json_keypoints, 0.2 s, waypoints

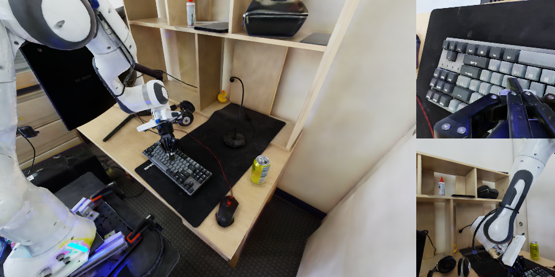R 424 -28 59, -38 -54 -75, -11 84 -54, 0. Camera 94 -467 628, 61 44 -65, 58 -81 -1
{"arm": {"points": [469.9, 36.0, 149.7, 425.3, -36.6, 64.6, 423.0, -19.8, 53.9]}}

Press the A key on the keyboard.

{"arm": {"points": [475.6, 117.0, 156.7, 430.7, 46.6, 69.9, 428.9, 63.6, 59.4]}}
